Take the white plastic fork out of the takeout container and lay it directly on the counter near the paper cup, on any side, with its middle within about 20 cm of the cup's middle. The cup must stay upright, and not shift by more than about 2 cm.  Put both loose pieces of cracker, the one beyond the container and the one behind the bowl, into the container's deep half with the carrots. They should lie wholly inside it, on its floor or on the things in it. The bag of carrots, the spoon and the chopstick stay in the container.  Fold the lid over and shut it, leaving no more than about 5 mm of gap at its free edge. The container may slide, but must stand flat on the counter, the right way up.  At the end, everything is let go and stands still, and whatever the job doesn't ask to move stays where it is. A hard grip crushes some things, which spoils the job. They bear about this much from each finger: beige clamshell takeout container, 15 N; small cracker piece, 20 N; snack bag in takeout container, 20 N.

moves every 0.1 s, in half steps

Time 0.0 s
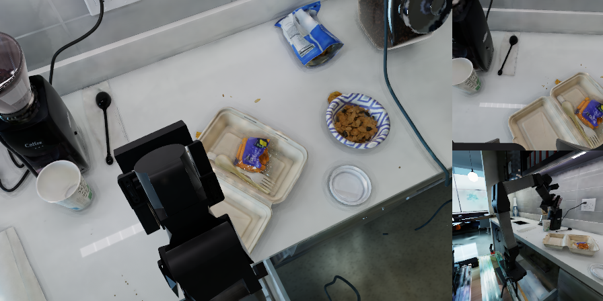C566 R478641294467568565589500546074

R519516509497494496460
R537534521493486493460
R553552529490478487474
R553570529486468484500
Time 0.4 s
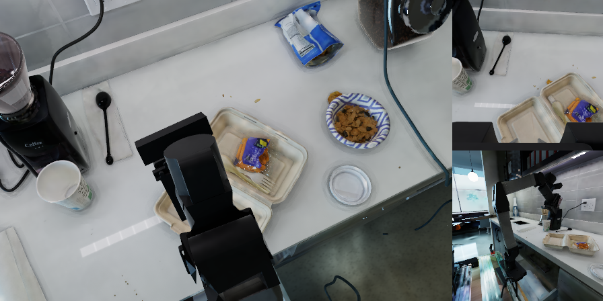C566 R486642298467568565588497547030

R546586528481464482508
R544596528477462483500
R546598524475460483500
R545592522478460485500
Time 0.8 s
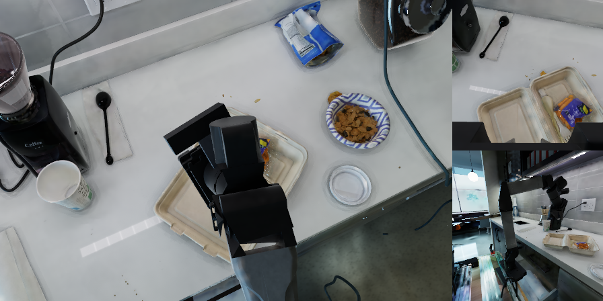C566 R495651304465576555581495559033

R548590524480460485500
R548586528480460487500
R548580528482462486500
R551572533486462488500
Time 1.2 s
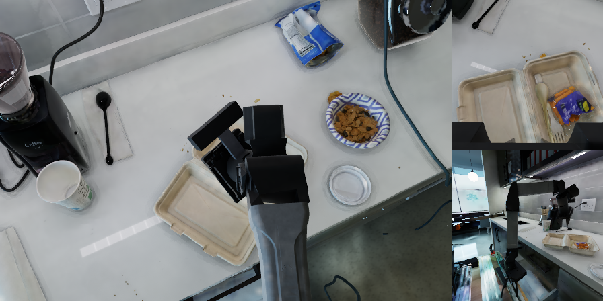C566 R505664308464584541571497570033

R551564535490462487500
R549558533490464489500
R532546526493470493500
R527542520493474495500
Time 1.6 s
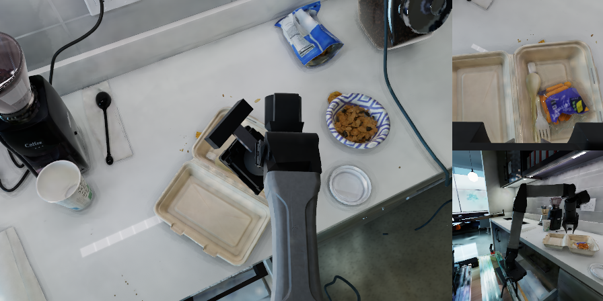C566 R513671312464588532561496579033

R523538519493478495500
R525538519493480495500
R522540515491482495500
R520536511492486497500
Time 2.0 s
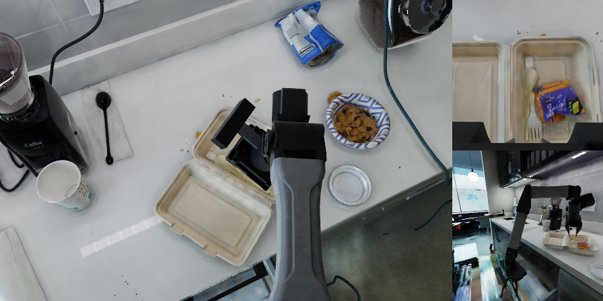C566 R516674315464589527554496584033

R518532510492488497500
R515530508492490499500
R513532508492490499500
R515532508492490499500
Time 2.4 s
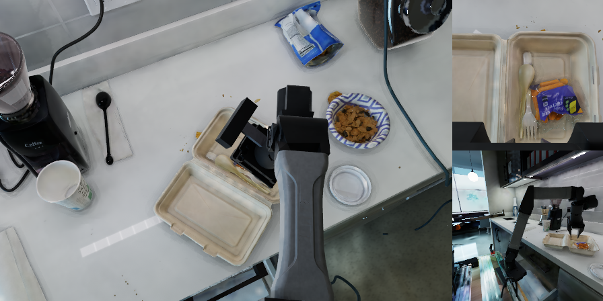C566 R519676316464590525551496586033

R513532506492490499500
R508528503494492499500
R504524501494494499500
R502522500494496501500
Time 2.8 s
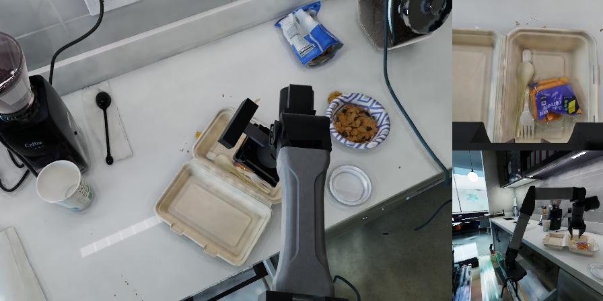C566 R520677317464590524549496587033

R502522500494498501500
R502522500492498501500
R502522500492498501500
R502520500494498501500
R502512498
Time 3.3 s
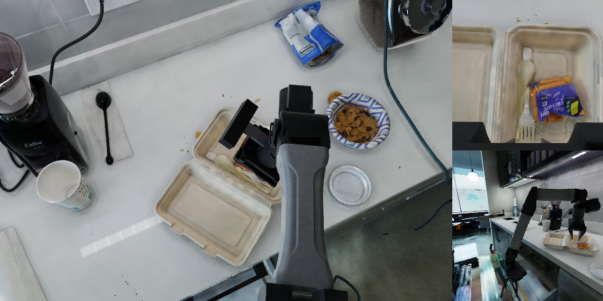C566 R520679317464591521548498588033

R502504498
R500504498
R497504496
R497502496
R497504496
R497504496
R499504496
R499504496
R499504496
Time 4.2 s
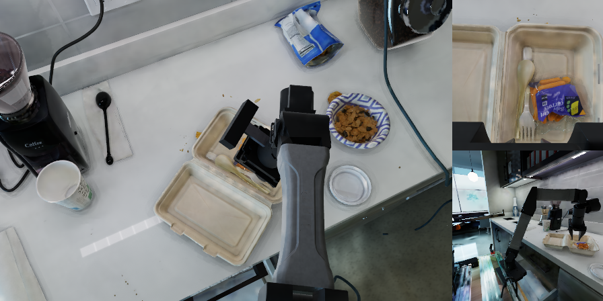C566 R520679317464591521548499588033

hold
hold
hold
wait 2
R500516500
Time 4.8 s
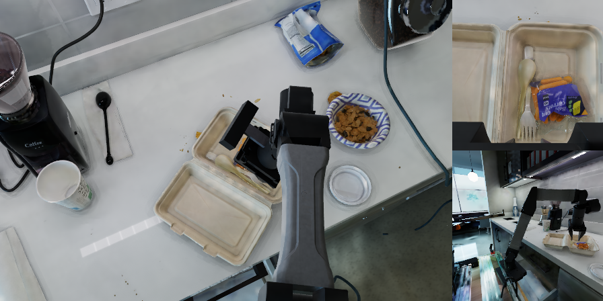C566 R520680317464591521548499588033

R498534500
R500544498500502500500
R499536496
R500524498
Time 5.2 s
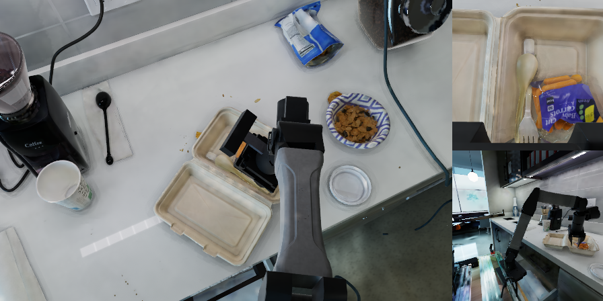C566 R520689316463591519548501588033

R498508498
R498500500
R498500502
R500500502
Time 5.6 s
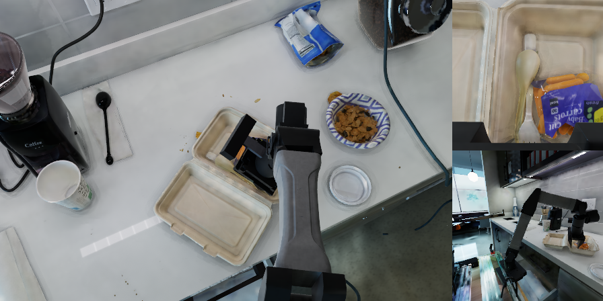C566 R520693316463591519548501588033

R498500502
R498502500
R500504498
R499502496
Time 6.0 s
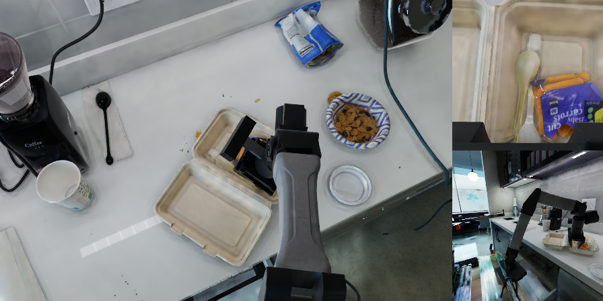C566 R520694317464591521548499588033

R499502496
R499502496
R499502496
R499502496
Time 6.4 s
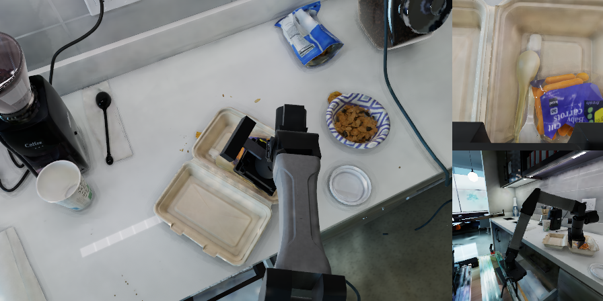C566 R520694317464591521548499588033

R499502496
R499502496
R499502496
R499502496
R499502496
R499502496
R499502496
R499502496
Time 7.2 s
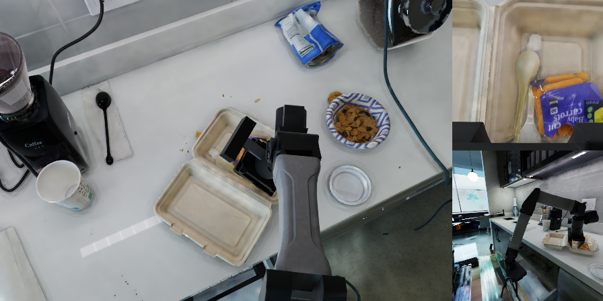C566 R520694317464591522548498588033

hold
hold
R500502498498500498495
R500502498498500498495
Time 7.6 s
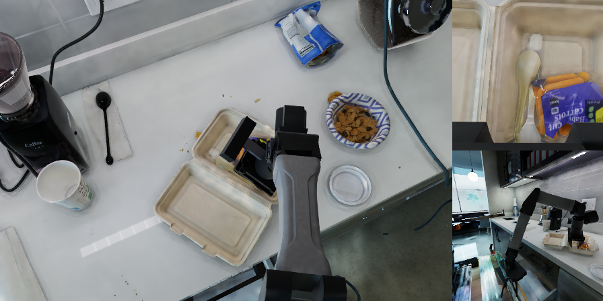C566 R520694316463591521549499587029

R502502500500500498490
R505502503502500498490
R505502503502500498490
R503502504500498498492
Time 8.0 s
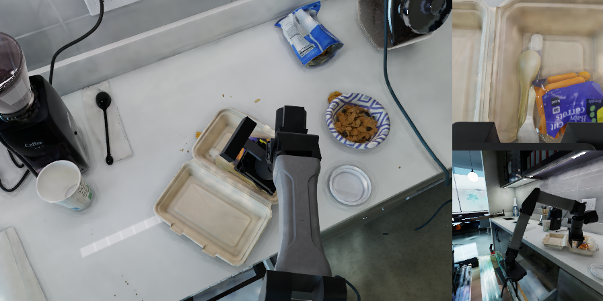C566 R520694316463591521550500587023

R503502504502498498495
R505502503502498498495
R503502504502498498505
R503502504
R503502504
R503502504
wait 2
R502488502499498496500
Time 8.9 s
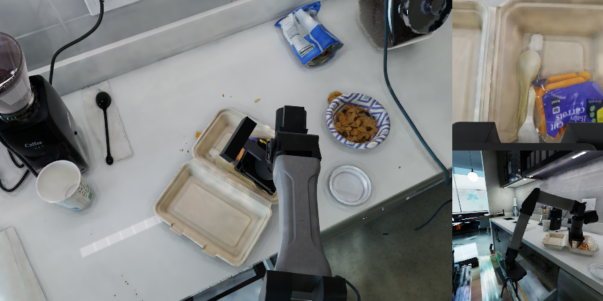C566 R520694316463591521549500587023

R504472499497498492500
R512460496494498485500
R518448499493500479500
R517432508500500484500
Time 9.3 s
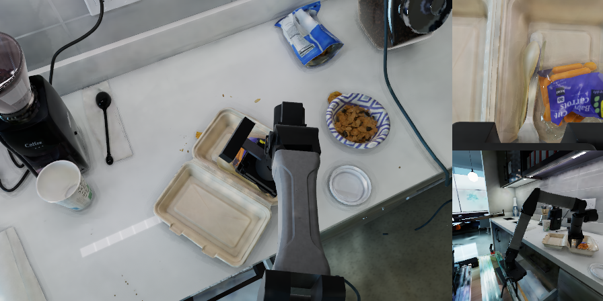C566 R522690312471595513548503587023

R516420512505502491500
R508410517512502502500
R501408520518502512500
R496432517516502514500
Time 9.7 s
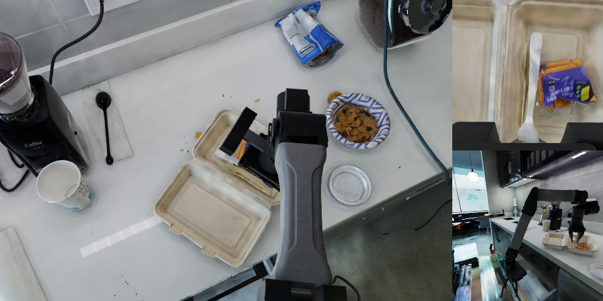C566 R524680313473595514548501588023

R494454515512502512500
R489468510510502511500
R488470512509502509500
R488470512509502509500
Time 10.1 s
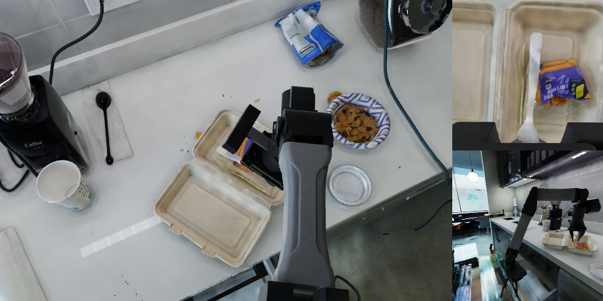C566 R525679313472595515548500588023

R488470512509502509500
R491476507507502507500
R494484503503502506500
R498490498
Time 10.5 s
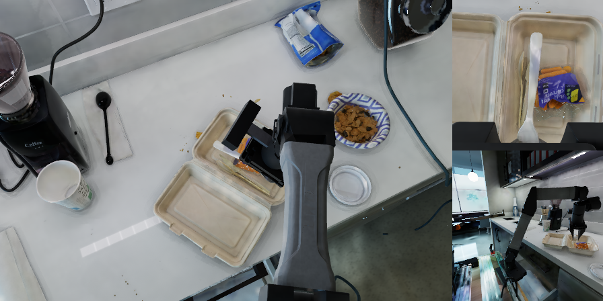C566 R523676314469593518548499588023

R500492502
hold
hold
hold
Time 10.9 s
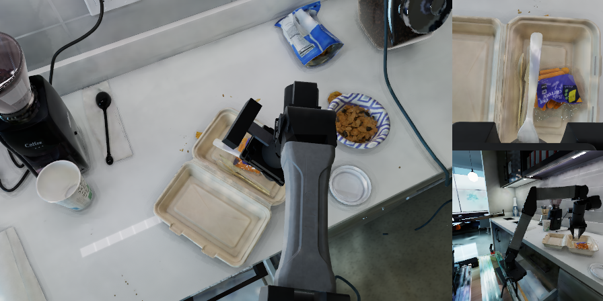C566 R523675315468593519548499588023

hold
R479502497500510500500
R457504496500518500500
R432504491500532502500
R412502478498540500500
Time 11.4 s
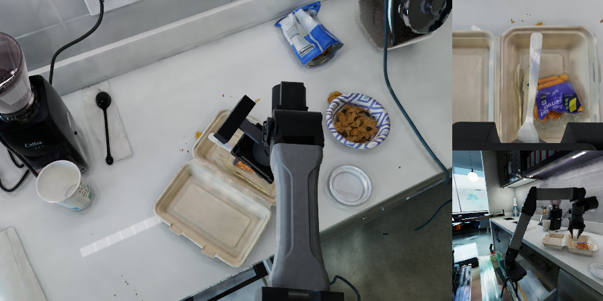C566 R517677317469592523556498583023

R434494475498534500500
R438492472498540500500
R436496477500546498500
R450500477497540496500
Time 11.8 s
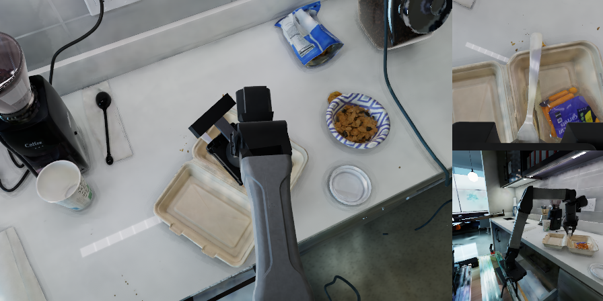C566 R504676316472591529570499571023

R440500474496540499500
R438500476500546498500
R453500480500538498500
R446498475500542498500
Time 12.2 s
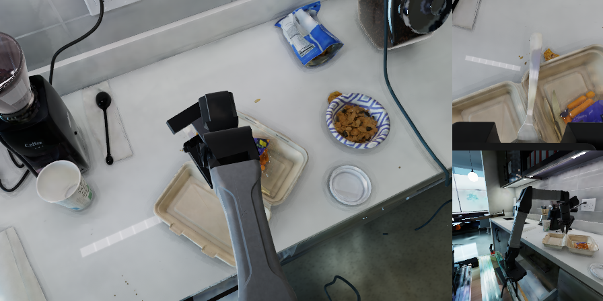C566 R493677314476591532581501558023

R441498480502548500500
R455498482502540498500
R447500479502542500500
R441500482502546498500
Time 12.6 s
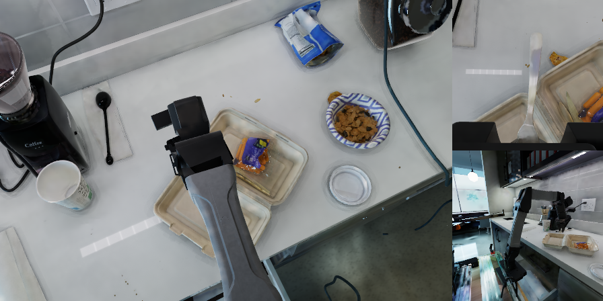C566 R484677312482591536591501542023

R454500486502538498500
R444502488502540498500
R437502495504546497500
R449504499504540497500
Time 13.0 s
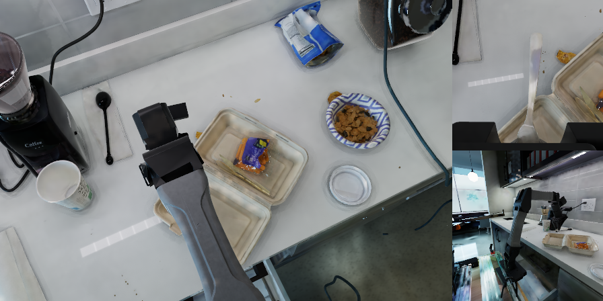C566 R473676310488591540597502525023

R441514496502540498500
R437518497502542498500
R439516500502540498500
R437532497502532498500
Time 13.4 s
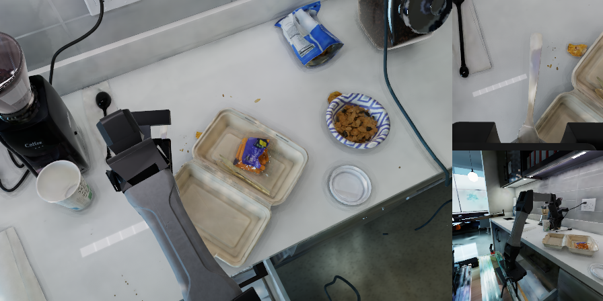C566 R463678309495591541600502508023

R439544498504526497500
R441552500504520497500
R456542500504514497500
R468542500504510497500
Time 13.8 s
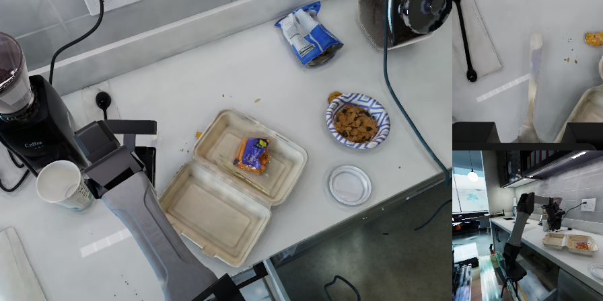C566 R454684309498591541600503499023

R478540503503508495500
R483548496501504494500
R488556490497502490500
R492554487495500491500
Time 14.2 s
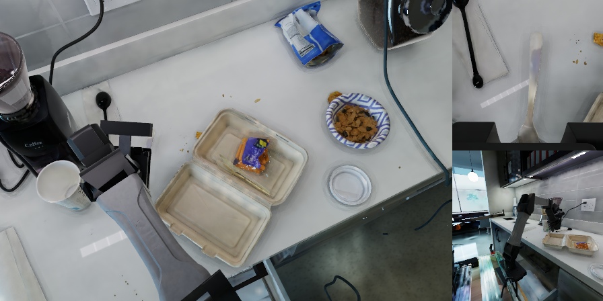C566 R450687310497590544600505496023

R494550489495500491500
R496548488497500492500
R496548488497500492500
R496546484497498490500
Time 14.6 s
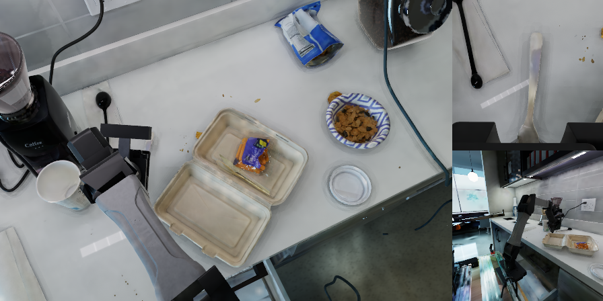C566 R449690310497590544600505496023

R496542486497498490500
R498540488497498490500
R502536488497498490500
R504534487497500490500
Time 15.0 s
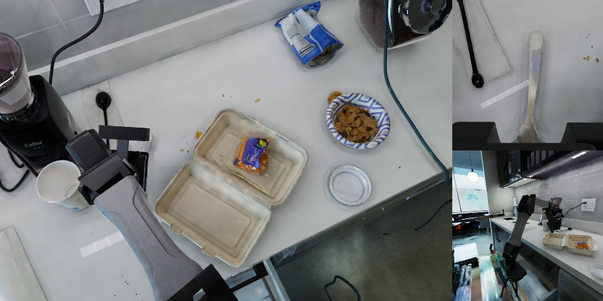C566 R448691310497590544600505496023

R504532487497500490500
R504532487497498490500
R502532488497498490500
R503526490497498492500
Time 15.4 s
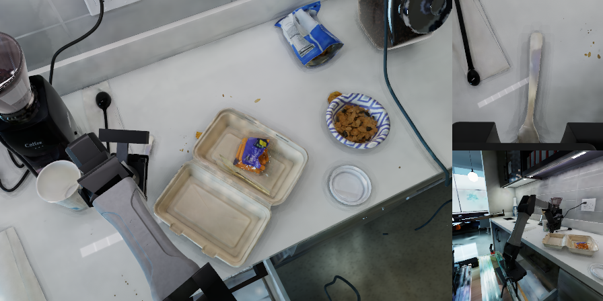C566 R448694309500590543600502496023

R501516494
R502504500
R504504499
R504504499
R504504499
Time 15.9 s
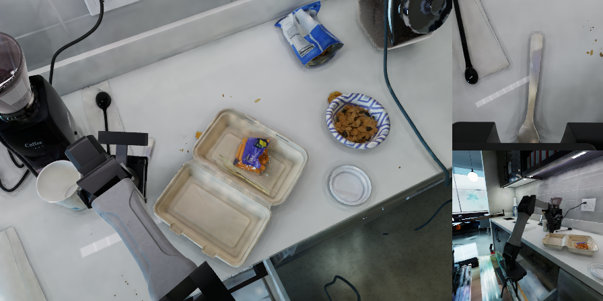C566 R448694308500590543600501496023

R504504497
R504502497
hold
hold
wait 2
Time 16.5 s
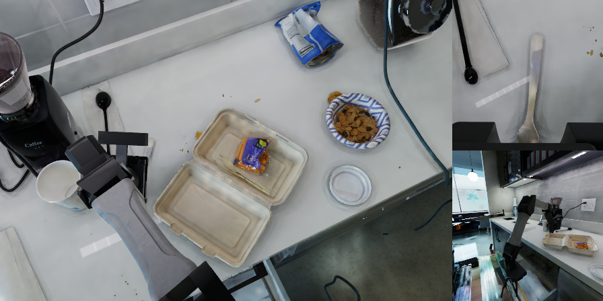C566 R448695309500590543600501496023

R502498498498500500520
R502492498498500500520
R500464500500500500512
R499438504
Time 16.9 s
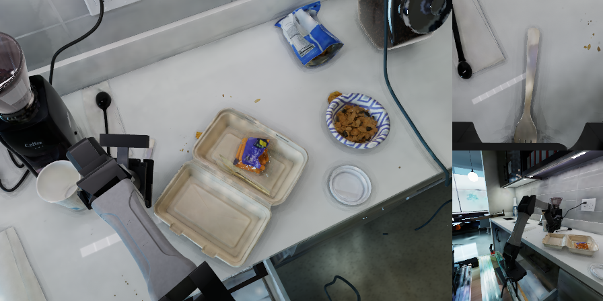C566 R450695306504592539600498496043

R512400525505500505500
R521372550512502510500
R548372566514492510500
R568388579515482508500
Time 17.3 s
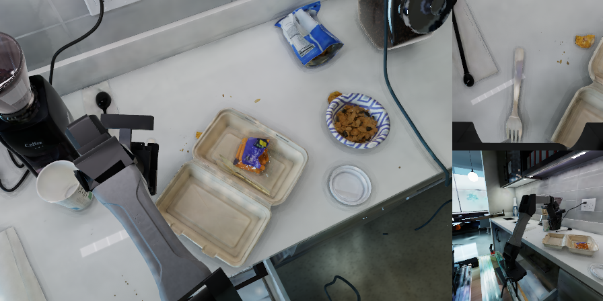C566 R457679311504591541600497495043

R575428572514464500500
R567456563514450496500
R536470537510456499500
R538472525510452497500
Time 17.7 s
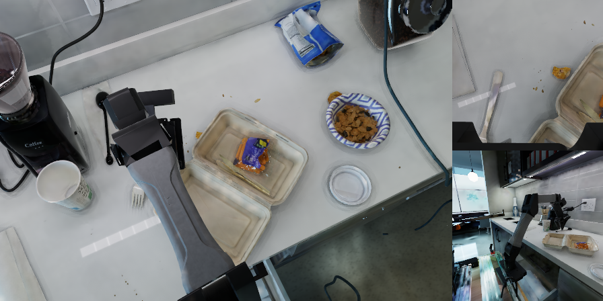C566 R469678321502590544599493510043

R543466532514448498500
R556460537518442497500
R569452543520440495500
R569448543522438495500
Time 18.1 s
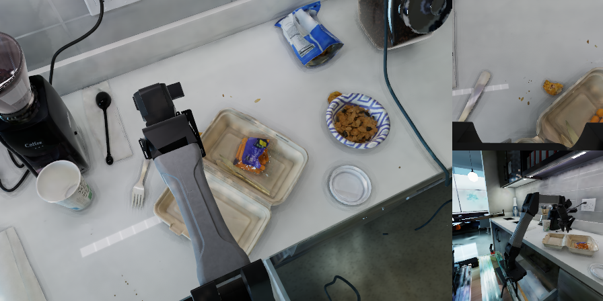C566 R479681327495589546594488533043

R561450544522436495500
R552452539522438495500
R545452534520442497500
R534450530520450499500
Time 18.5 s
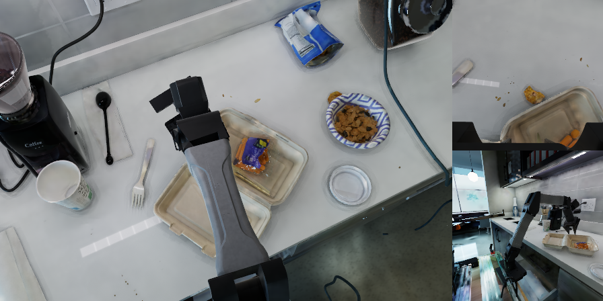C566 R489682333487588547582483555043

R517446522518462501500
R511444519518468501500
R511444519519472503500
R513446520519476503500
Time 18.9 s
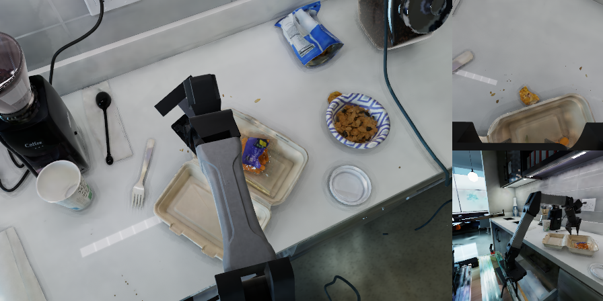C566 R492682335482587546573480565043

R515446520519480503500
R513448518517480504500
R510450517517482504500
R510452517517482504500
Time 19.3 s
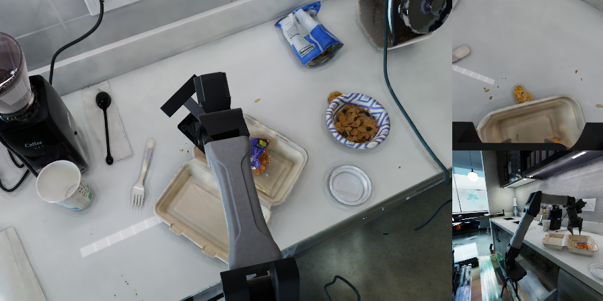C566 R495682337480586547569478570043

R511452519517482504500
R506454513515486504500
R502454512513490504500
R497454508513492506500
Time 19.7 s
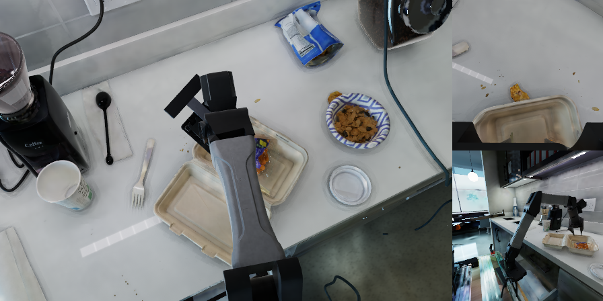C566 R497682338478586547565477572043

R495454509513494506500
R497454508513496506500
R497454508513496506500
R499454508511496505500
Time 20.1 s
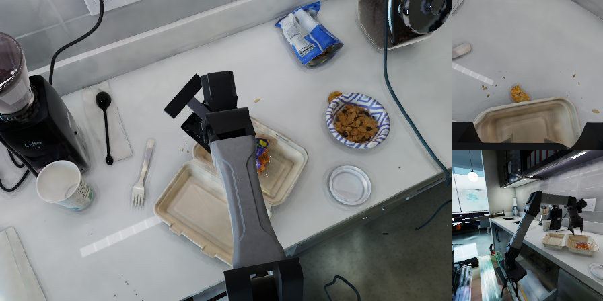C566 R496681338477585547564477573043

R499458508511498505500
R499464508510498503500
R499474506506500501500
R499484506
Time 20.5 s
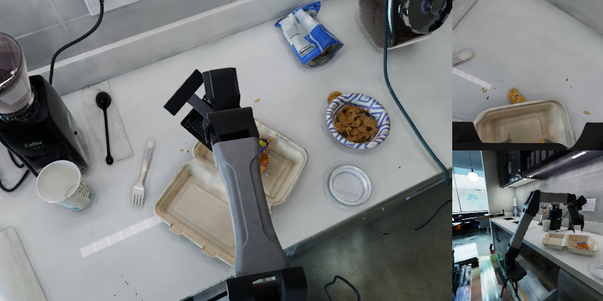C566 R496676339475582551564475573043

R498496502
R500506498
R500508498
R500508498
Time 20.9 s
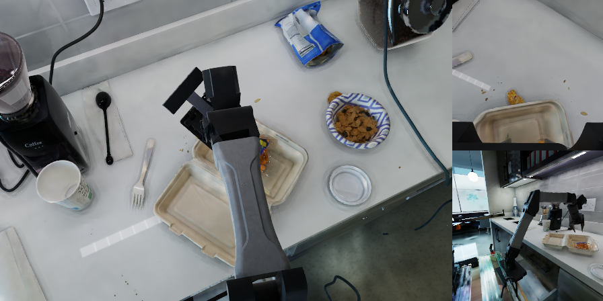C566 R496675339475582551564475572043

R500506498
R500506500
R500506500
R500506500
R500506500
R500504500
R476512514498498500504
R453520527496496503500
R435534541494496503500
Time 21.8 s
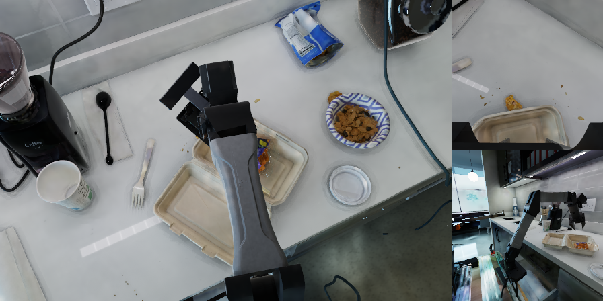C566 R493673342474581552563474573046

R423554539486496504500
R430560534486496504500
R444572532490498503500
R453582527492500503500
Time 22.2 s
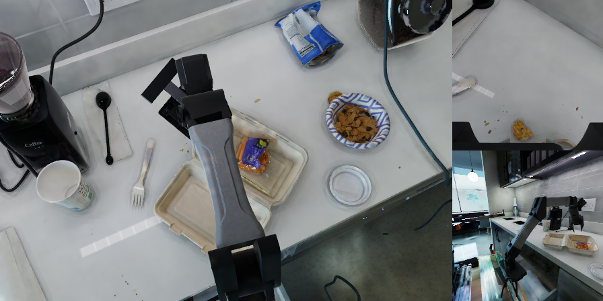C566 R483681348471583548561477576046

R468566519494502503500
R499558496492502497500
R527552480491504493500
R549546463488504490500
